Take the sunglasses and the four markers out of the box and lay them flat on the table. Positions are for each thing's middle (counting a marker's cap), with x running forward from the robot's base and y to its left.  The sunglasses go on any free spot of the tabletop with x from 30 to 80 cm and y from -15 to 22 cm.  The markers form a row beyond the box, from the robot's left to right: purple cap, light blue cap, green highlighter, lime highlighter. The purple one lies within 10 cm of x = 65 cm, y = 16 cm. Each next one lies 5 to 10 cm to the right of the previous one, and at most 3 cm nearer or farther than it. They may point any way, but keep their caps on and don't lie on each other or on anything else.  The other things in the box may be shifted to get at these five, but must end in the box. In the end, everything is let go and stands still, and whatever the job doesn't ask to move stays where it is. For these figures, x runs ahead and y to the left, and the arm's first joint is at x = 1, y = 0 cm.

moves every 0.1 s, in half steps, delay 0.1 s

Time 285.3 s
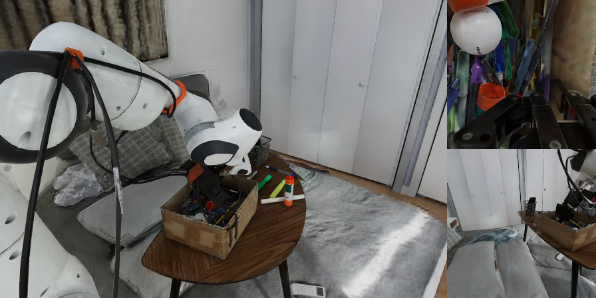C527 R471630427452582532429442540019e437520322

hold
R498498496
R498498496
R498498496
R498498496
R498498496
R498498496
R498498496
R498498496
R498498496
R498498496
R498498496
R498498496
R498500496
R498500496
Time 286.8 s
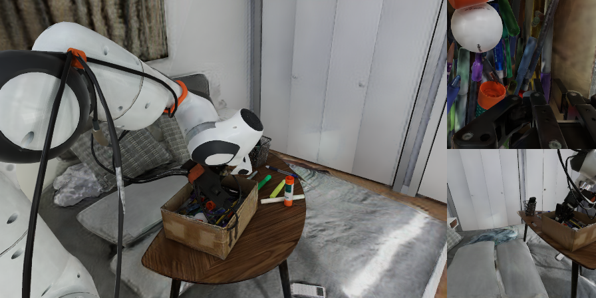C527 R471630427452581532429442540019e438520322

R498502496
R498502496
hold
hold
hold
hold
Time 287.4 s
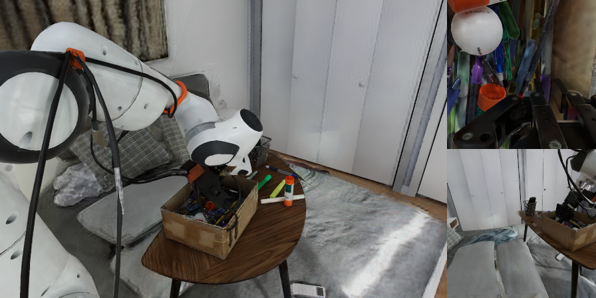C527 R471630427452581532429442540019e438520322

hold
R497508508
R491516516
R487520518
R487524521
R490526520
R493528520
R497524520
R499518519
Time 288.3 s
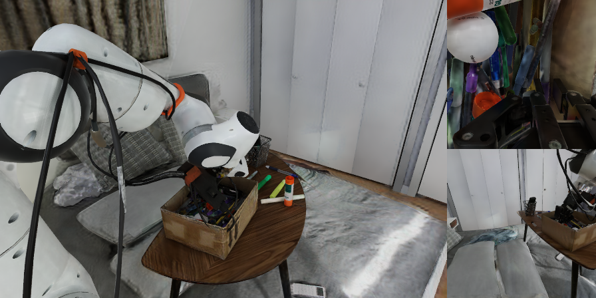C527 R468632427451582531429442540019e438520323

R499516519
R499514519
R499514519
R499514519
R497512518
R497508515
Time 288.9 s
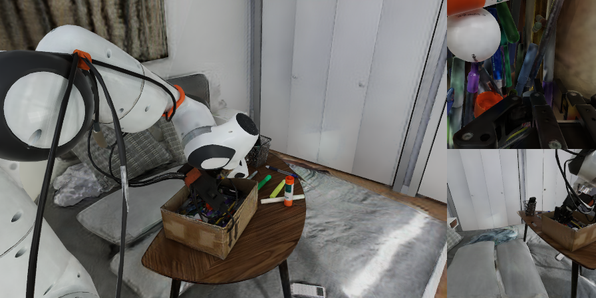C527 R469633428452582532429443541018e438520323

R496504512
R496504512
R495504511
R496504509
R496502509
R497502508
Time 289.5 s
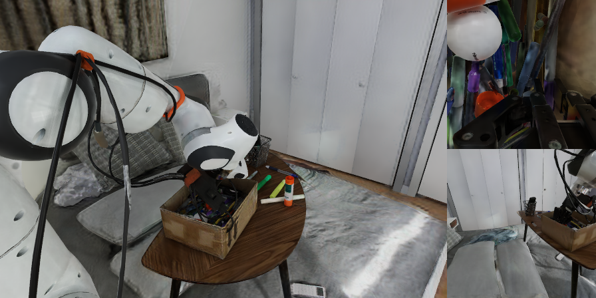C527 R469634428452582532429443541018e439520323

R497502508
R497502508
R497502508500498500481
R497502508500498500481
R498504506500498500484
R502506501500500500489
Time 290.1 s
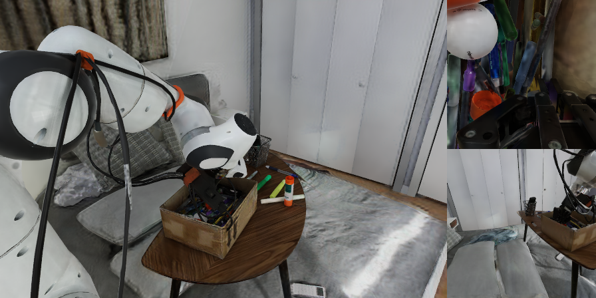C527 R468633429452582532429442540011e439520324

R502506501500500500489
R502506501500500500489
R502506501
R502506501
R502506501
R502506501
R508490509
R513474517
R523444519
R533416519
R544388525496500499490
R554368527491500496490
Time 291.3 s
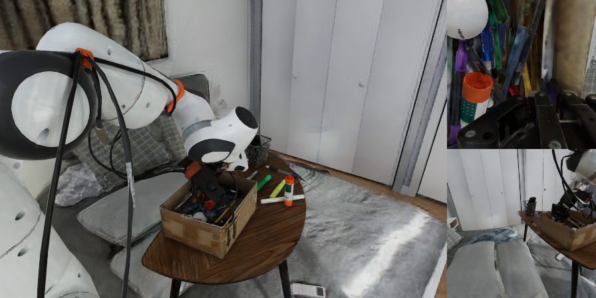C527 R470626434452581534429442539010e440520325

R580390564480502483490
R601422596471506469490
R616458629464508461490
R621486653460508460490
R631500670460510460490
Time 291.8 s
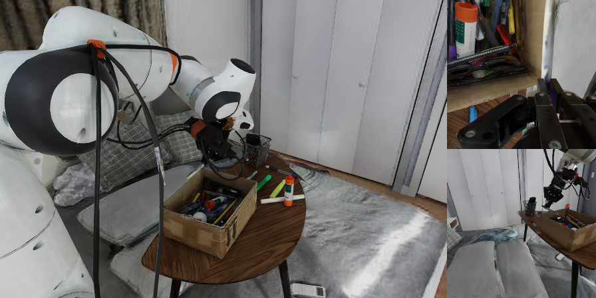C527 R481610448468591525422459547010e445522330

R634506670461512462490
R615508627470512473490
R617518618471514472490
R617522601471514469490
R605520577472512470490
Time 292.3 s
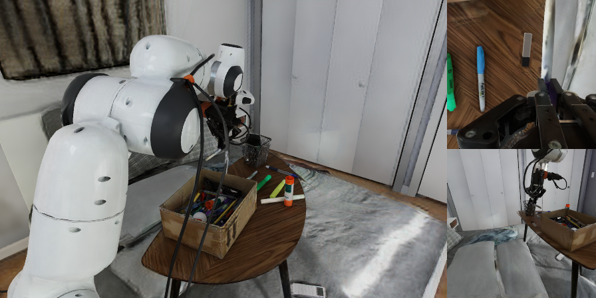C527 R496613477489599508417487554010e464539356

R587558561481512479490
R576590541488510486490
R571616518491508489490
R566624501493508490490
R558608495494506488490
